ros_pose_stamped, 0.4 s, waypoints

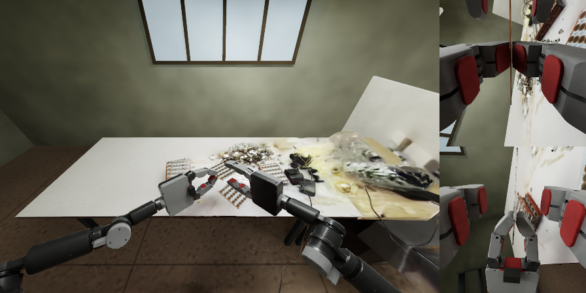R 571 -50 177, 74 62 -27, -26 -11 -96, 83. L 580 17 161, 63 -78 -6, -27 -14 -95, 11. Base. Camera 76 -1 713, 79 0 -61, 0 -100 0
right_pose: {position: {x: 0.5706, y: -0.0499, z: 0.1773}, orientation: {x: -0.709, y: 0.366, z: -0.231, w: 0.557}}
right_gripper: {position: 0.0829}
left_pose: {position: {x: 0.5799, y: 0.0169, z: 0.1607}, orientation: {x: -0.344, y: 0.643, z: -0.673, w: 0.126}}
left_gripper: {position: 0.0105}
base: {forward: 0.0000, left: 0.0000, turn_left: 0.000}

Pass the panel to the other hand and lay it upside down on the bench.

right_pose: {position: {x: 0.5610, y: -0.0583, z: 0.1851}, orientation: {x: -0.708, y: 0.365, z: -0.231, w: 0.559}}
right_gripper: {position: 0.1060}
left_pose: {position: {x: 0.5805, y: 0.0173, z: 0.1615}, orientation: {x: -0.346, y: 0.640, z: -0.674, w: 0.126}}
left_gripper: {position: 0.0102}
